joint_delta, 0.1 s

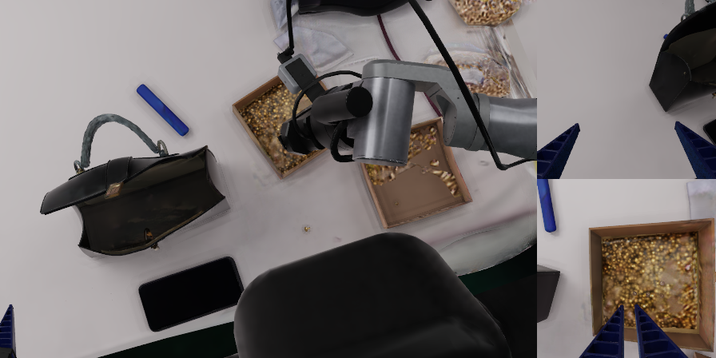R joints -45 -53 52 -116 -51 68 -39, 365 -102 71, 32 30 -90, 30 -93 -21, 14. L joints 53 43 43 -125 109 49 146, 240 408 198, 74 -33 -59, -40 -92 2, 103. Camera 140 18 1096, 15 -5 -99, -32 -95 0

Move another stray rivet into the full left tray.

R499500499497499502502499
